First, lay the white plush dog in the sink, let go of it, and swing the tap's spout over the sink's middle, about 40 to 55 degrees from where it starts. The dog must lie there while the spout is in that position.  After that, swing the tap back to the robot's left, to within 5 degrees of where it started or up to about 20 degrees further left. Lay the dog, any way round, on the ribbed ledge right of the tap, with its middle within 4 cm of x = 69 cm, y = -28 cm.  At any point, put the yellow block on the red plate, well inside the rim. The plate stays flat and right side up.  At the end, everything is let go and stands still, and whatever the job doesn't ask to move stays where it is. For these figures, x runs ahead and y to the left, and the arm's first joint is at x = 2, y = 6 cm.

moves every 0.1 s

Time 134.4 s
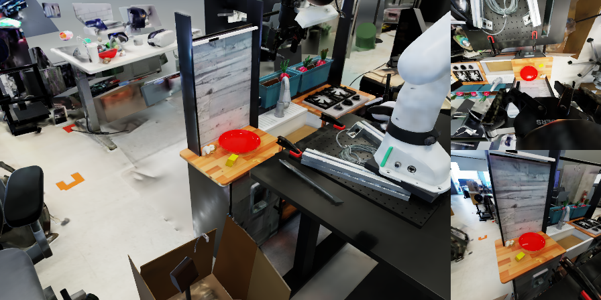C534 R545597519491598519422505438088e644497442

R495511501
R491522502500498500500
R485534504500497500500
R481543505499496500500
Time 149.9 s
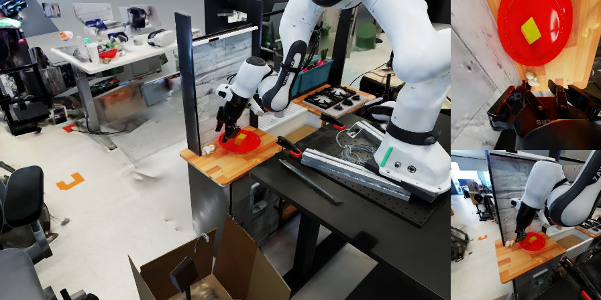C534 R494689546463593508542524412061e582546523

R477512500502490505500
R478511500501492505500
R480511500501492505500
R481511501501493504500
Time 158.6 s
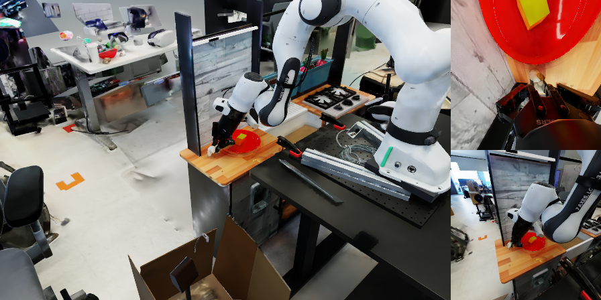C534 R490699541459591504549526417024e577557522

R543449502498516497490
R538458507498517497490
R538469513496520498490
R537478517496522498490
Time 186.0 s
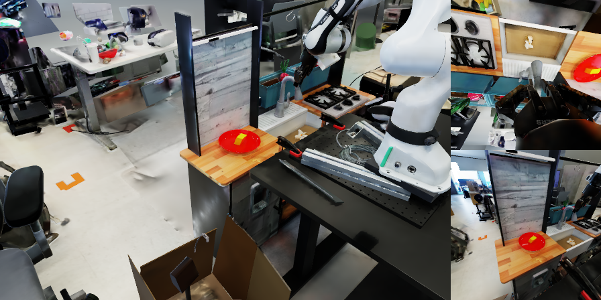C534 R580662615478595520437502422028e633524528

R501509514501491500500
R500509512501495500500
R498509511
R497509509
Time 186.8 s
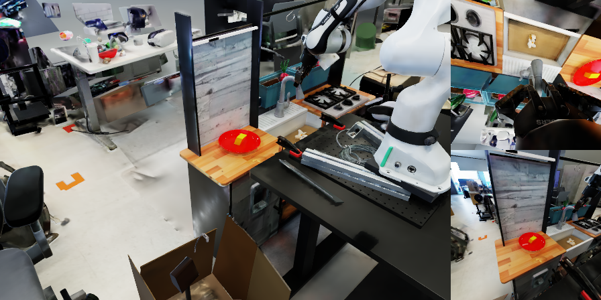C534 R581663618477595520443503418028e636527530

R500503504
R500501502
hold
R501498499
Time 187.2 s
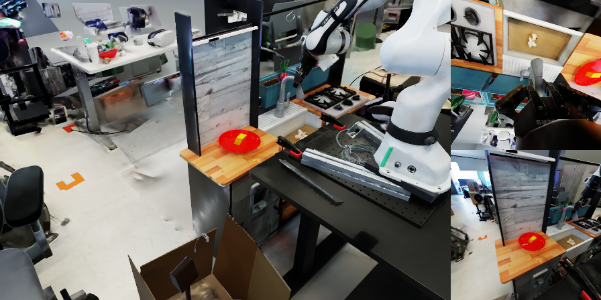C534 R580665619477595520442503418028e636529531

R501498499
R501498499
R501498499
R501498499
R501498499
R501498499
R501498499
R501498499
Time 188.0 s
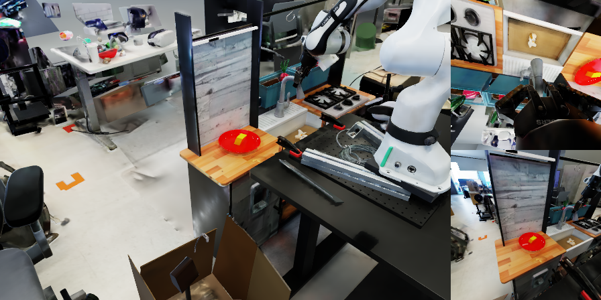C534 R580664619477595520442503419028e636529531

R501498499
R501499498
R500499498
R500500498
R500500498
R500501498
R500501498
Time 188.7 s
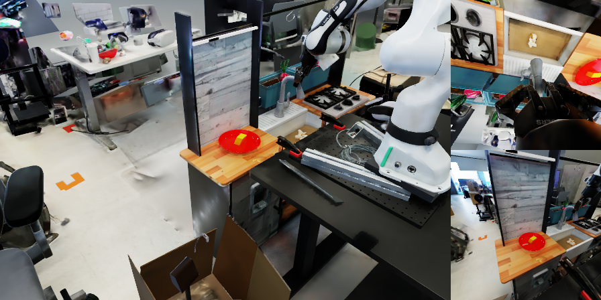C534 R581664619477595520442503419028e636528531

hold
R499501496500505501500
R497501494500510501500
R494500491500516501500
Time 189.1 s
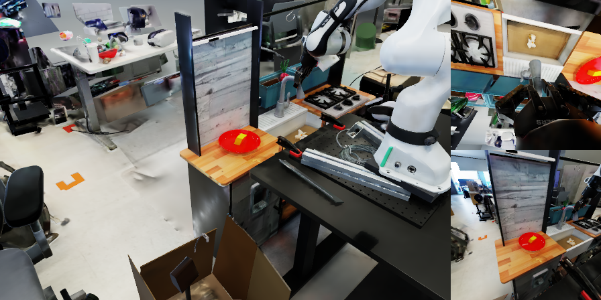C534 R581665618478595521437503422028e634527530

R490499489500521501500
R487498489500525501500
R485497488500527501500
R484497488499527501500
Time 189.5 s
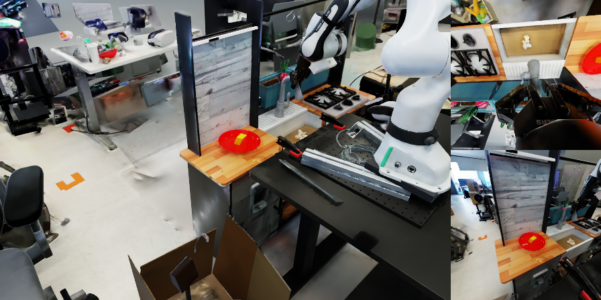C534 R578665615484595526420503440028e623525528

R483498489499527502500
R484499490499527502500
R484500492500527502500
R484502493500527502500
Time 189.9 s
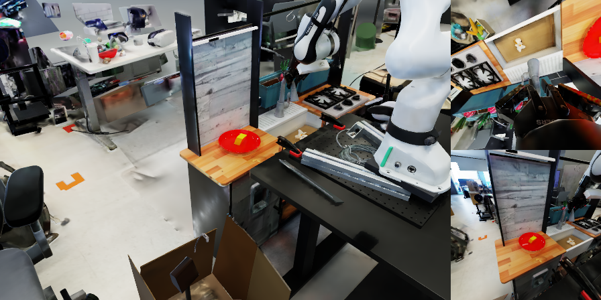C534 R573664613491595529406502465028e611523523

R484502493499526502500
R487503495499519501500
R489504496499517501500
R492505497498516500500
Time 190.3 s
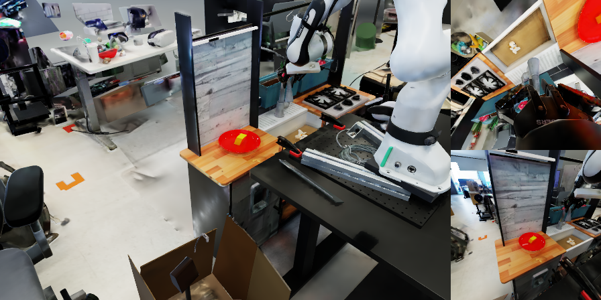C534 R569663612495595532401500486028e602522519

R492506497498516500500
R492507498497512500500
R491507499497511500500
R491507500497512500500
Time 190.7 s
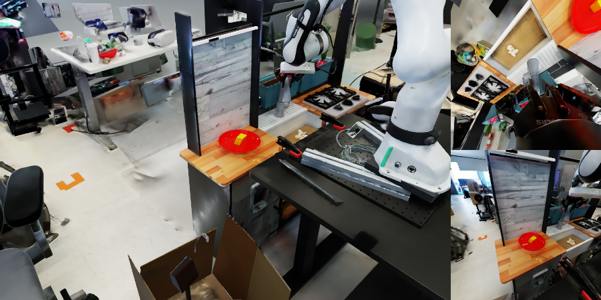C534 R567662611499595532400499500028e598522516

R493508501498509499500
R494509501498505499500
R495511501498502499500
R497512502
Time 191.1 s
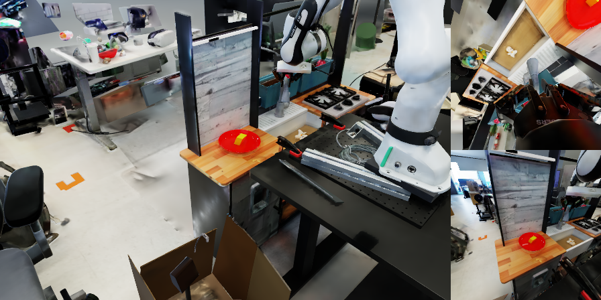C534 R566661611500595532400498505028e596522515

R498512502497500499540
R498512502497500498540
R497512502498499499540
R497510502499499499531
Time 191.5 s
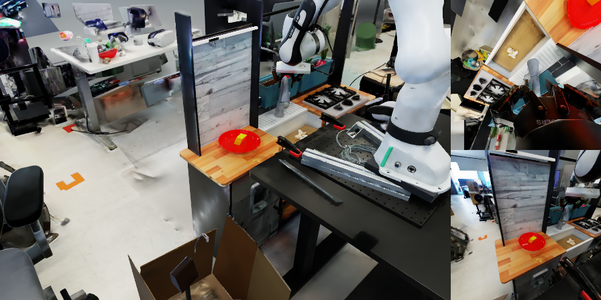C534 R566662611502595531400499507048e595523515

R497507501499498500522
R498503500499498500513
R499500500500498500505
R501498500
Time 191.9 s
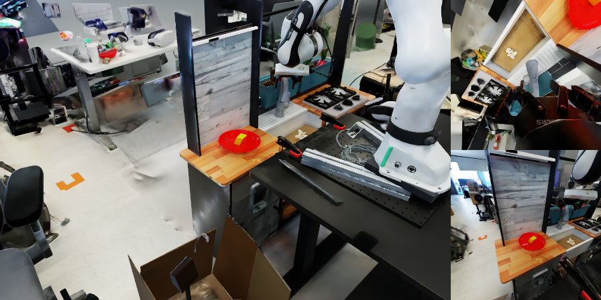C534 R565665611502595530400500506071e594525516

R502497499
R502498499
R502498499
R501498499
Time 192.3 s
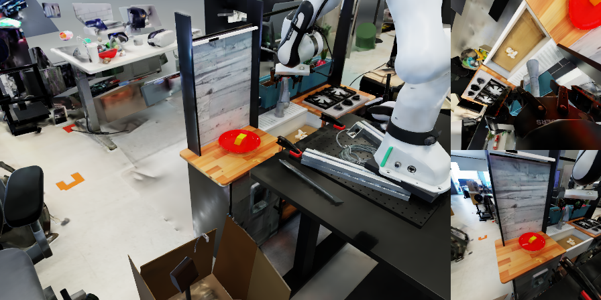C534 R565665612502595530400500505071e594525517

R501498499
R500498498
R500498498
R500498498
R500498498
R501498498
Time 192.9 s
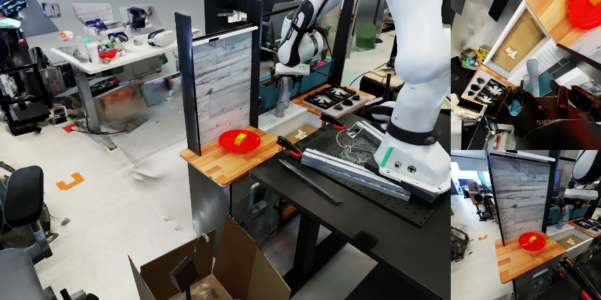C534 R565664612501595530400500505071e594525516

R501499498
hold
hold
hold
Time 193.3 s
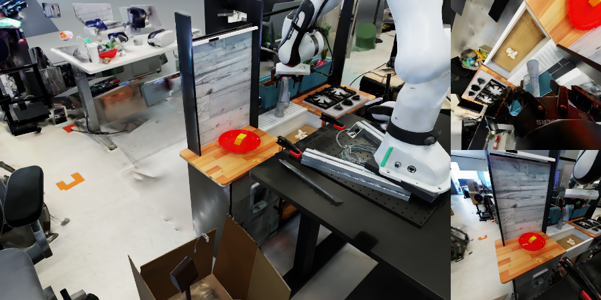C534 R566664611501595530400500505071e594524516

hold
hold
hold
R501505490499499500500
R501510479499498499500
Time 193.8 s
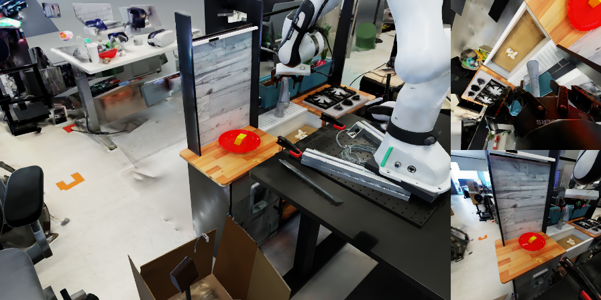C534 R566665610501595530400500505071e594524516

R504517468498493499500
R507522461496489498500
R508521462496487498500
R513524468495484498500
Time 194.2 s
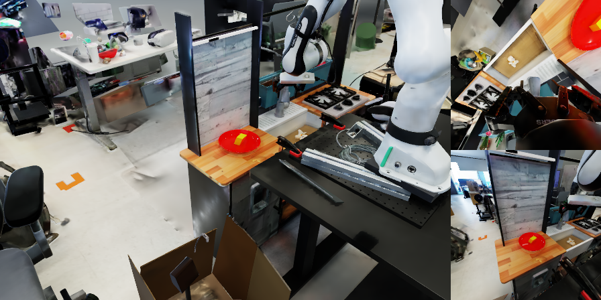C534 R567671600500596527400501496071e595524516

R518527473494481498500
R517521483496485498500
R521525491496484498500
R522530495495482497500
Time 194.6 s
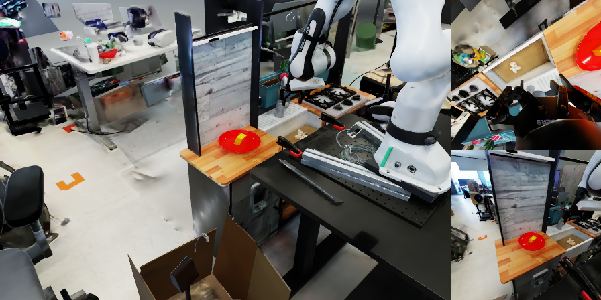C534 R572677593497598521403502477071e601525521

R524537501494479497500
R528542506493477497500
R529545513493477497500
R528547518492477497500
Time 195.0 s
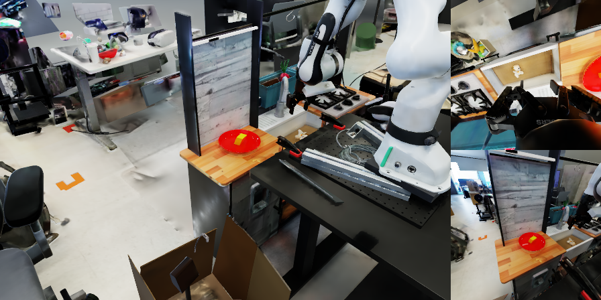C534 R581686592496599514411503454071e610530528

R526550521492478496500
R523551523492478496500
R517545520494483497500
R514547521495487497500
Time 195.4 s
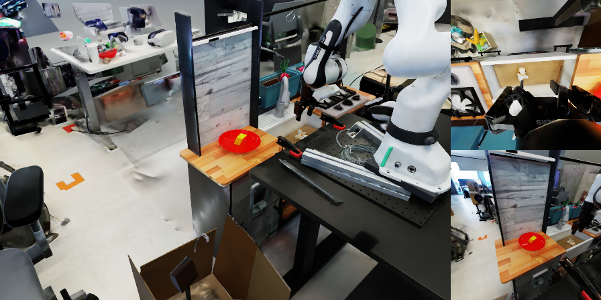C534 R588696596496600507423501437071e618539536

R513547520495490497500
R513546520496491497500
R512543519496493498500
R510539517497495498500
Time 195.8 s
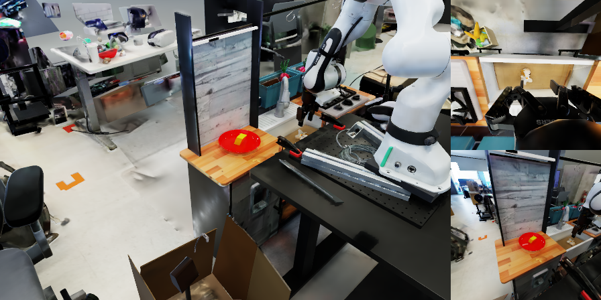C534 R592706601497600503429500430071e621548540

R508534515498498498500
R506530512
R505526510
R505524508
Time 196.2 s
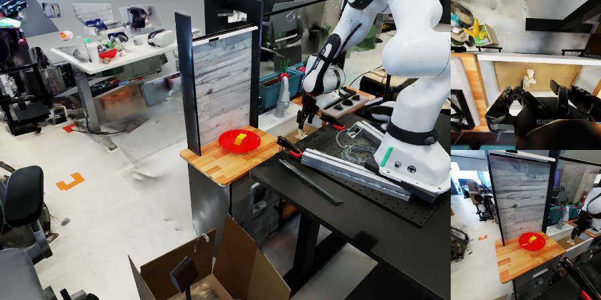C534 R593711604497600503430500429071e623554542

R506522507
R506522507
R507522506
R506520505
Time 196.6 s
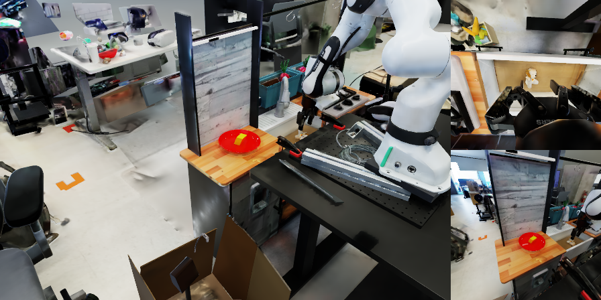C534 R593713605497600503430500429071e623556543

R506518504
R505515502
R504514501
R504513500
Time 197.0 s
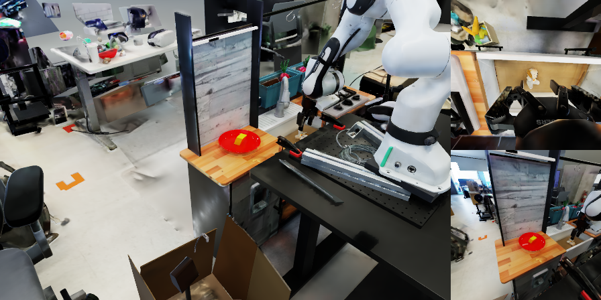C534 R594714606497600503430500429071e623558543

R504513500
R503511501
R502509501
R501505501
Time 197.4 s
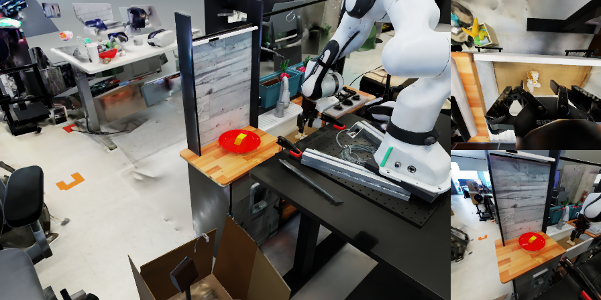C534 R595717606498600502430500429071e623561544

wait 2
R501497500
R501497499
R501498499
R501498499
R501498499
R501498499
R501498499
R500498499
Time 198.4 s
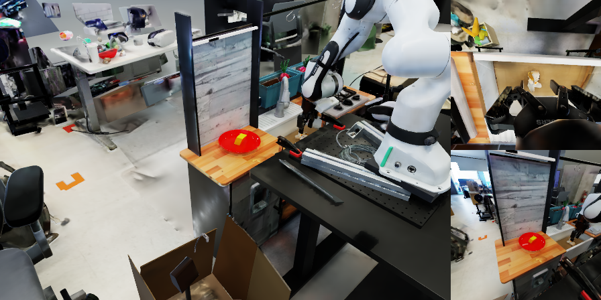C534 R595718606498600502430500429071e623562544

R500498499
R500497499
R500498499
R501498498
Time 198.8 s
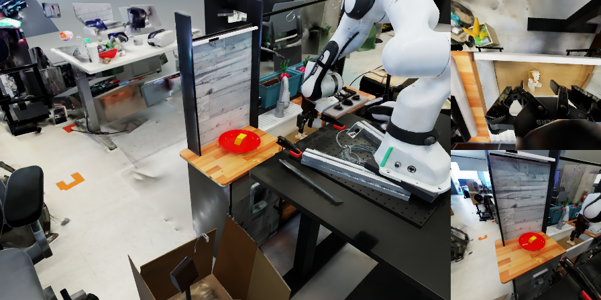C534 R595718607499600502430501429071e622561544

R501499498
R501499497
R500500498
hold
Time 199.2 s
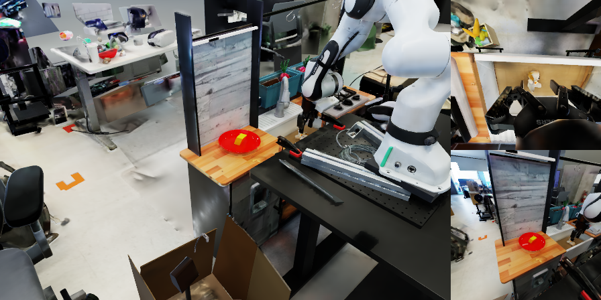C534 R595718606499600502430501429071e623561544

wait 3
R500510500
R501518500
R502524500
R501523501
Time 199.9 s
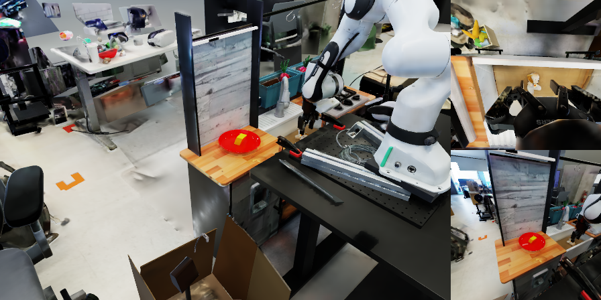C534 R596719605499600501430500429071e623562544

R499524505
R497523508
R496522510
R496522510
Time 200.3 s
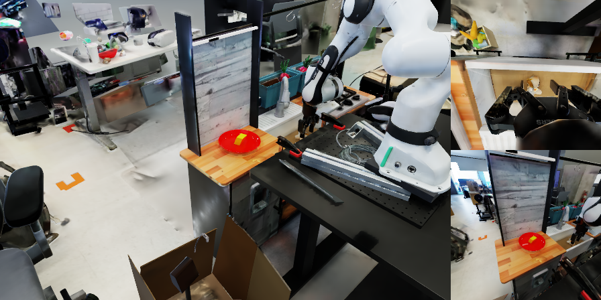C534 R596723604500600500430500429071e622565545

R496522510
R497522510502499502500
R497521509502499502500
R497518509502499502500
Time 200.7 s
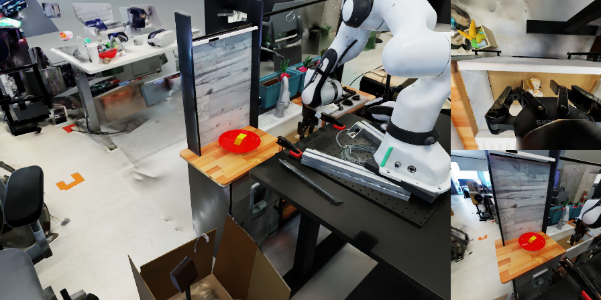C534 R596726604500600500429500429071e622568545

R497515509502499502500
R497512509503499502500
R497511509503499502500
R497510508502499502460
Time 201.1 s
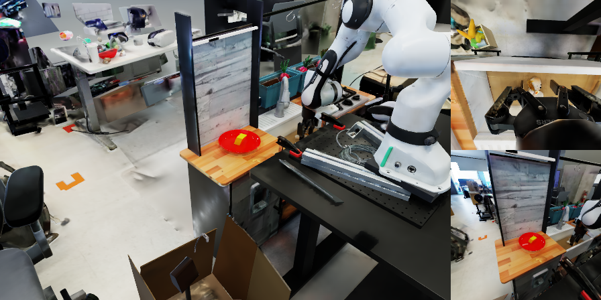C534 R596727604499600500429500429069e622569545

R497511508502499501460
R498510507502499501460
R498508505502499501460
R499505503501499501460
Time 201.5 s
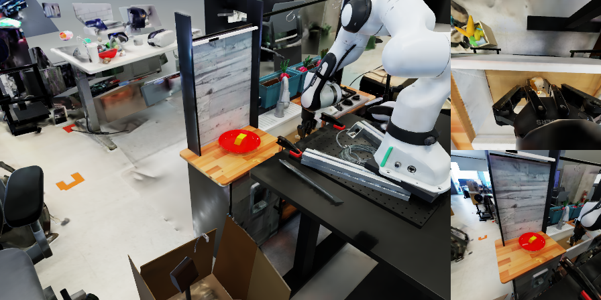C534 R595730606498600502429500429036e622572545

R500502502500499500461
R500499501500499500469
R500499499500500500472
R500499498499500500474
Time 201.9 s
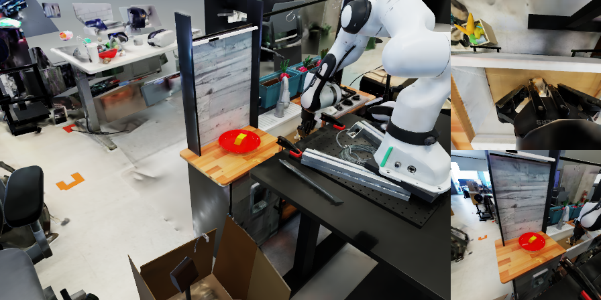C534 R595730607498600502430500429027e622573545

R500499498499500500474
R500499498499500500474
R500499498
R500499498
R500499498
R500499498
R500499498
R500499498
R500499498
R500499498
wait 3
R503489502
R506479504
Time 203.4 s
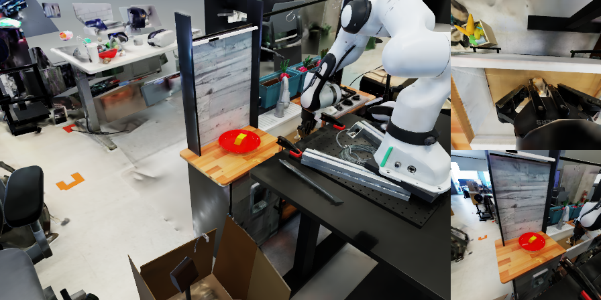C534 R596730606498600502430500428027e623572545

R511460509
R515444511
R517433516501499502490
R517427518502498503490
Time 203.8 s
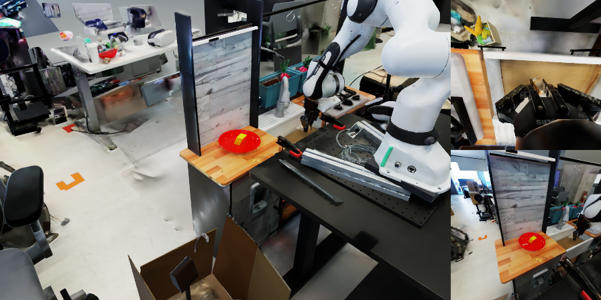C534 R599717612498600503430500428027e627563544

R513433523504495507490
R508442526507491510490
R501459531509489513490
R496473536511487515490
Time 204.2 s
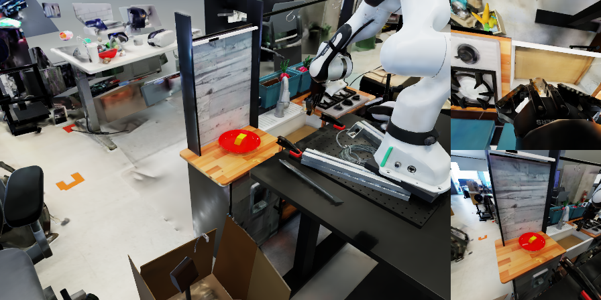C534 R601700622488599508437498422027e637554543

R489487541512487515490
R484497548513488516490
R485505541511492513490
R484514539510494511490
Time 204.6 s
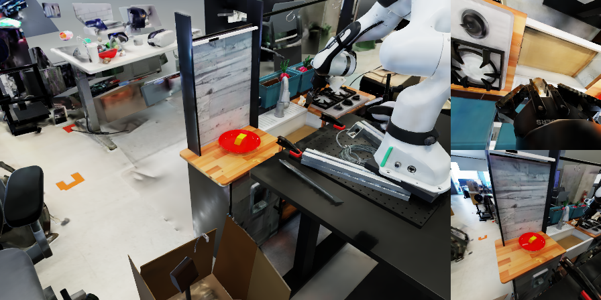C534 R598696631474596513448497415027e647559543

R484519536508496508490
R483519535508497507490
R485518532507498506490
R490514526505499505490
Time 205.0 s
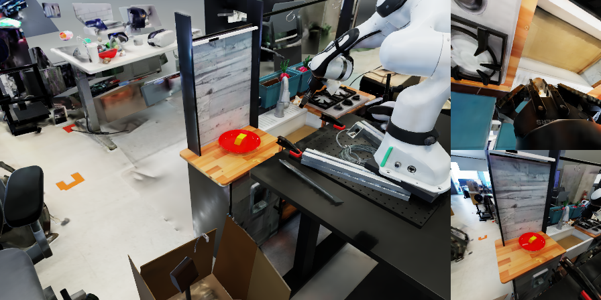C534 R593700637467593516453498412027e648568544

R494513522504500503490
R495512518503501502490
R496512516
R495512514
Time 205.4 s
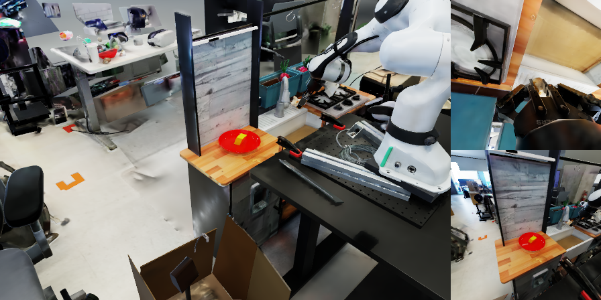C534 R592703640465592517453499412027e647574544

R494512514
R494512513
R495510512
R497508511
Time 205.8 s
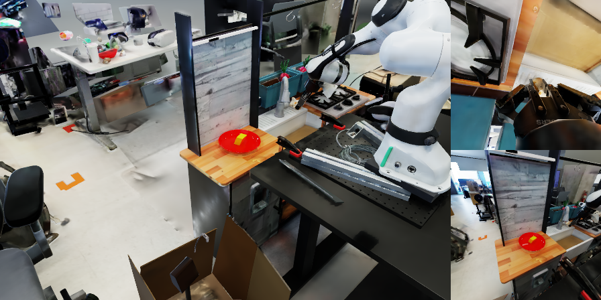C534 R590704642464592518453499412027e646577544

R498507509
R499505508
R500505508
R500505507501501499531
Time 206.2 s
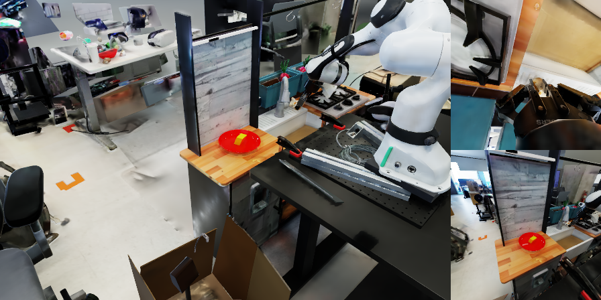C534 R590705642464592518453499412027e645578544

R500505507501501499531
R499505506501500499531
R500504504501500499522
R501503502501500499514
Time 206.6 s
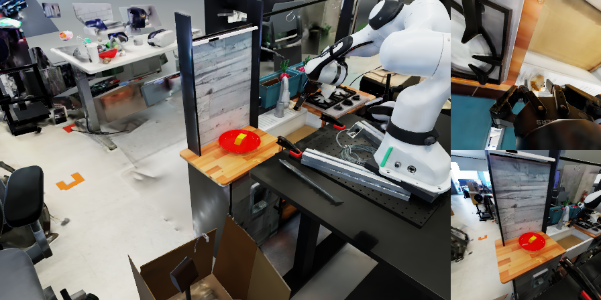C534 R589706644464592519452499412055e644579544

R503502501501500499505
R503500500
R502499500
hold
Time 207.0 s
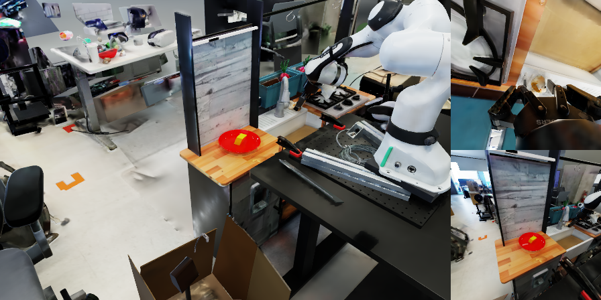C534 R590707644465592519452500412057e644580544

hold
hold
R504488497
R509477494
R517458489
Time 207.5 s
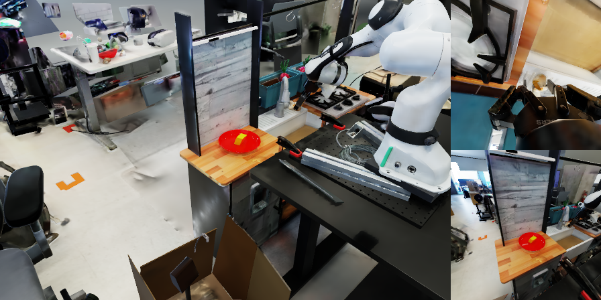C534 R590705645465591520452501412057e644579544

R524441482
R526435477
R525435473497500501500
R515453473496500501500
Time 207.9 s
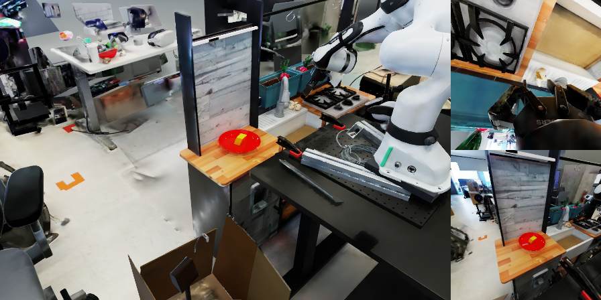C534 R597690646466591522452504412057e650565543

R507472474496500501500
R500487477496500501500
R496494481496500501500
R496496485496500502500
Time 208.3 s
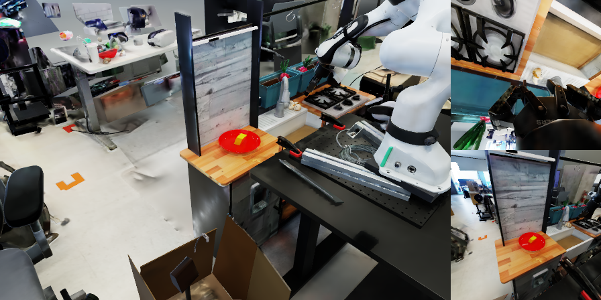C534 R599685642466592521453503412057e653558541

R497495489497501502500
R499494492
R500494494
R501496496
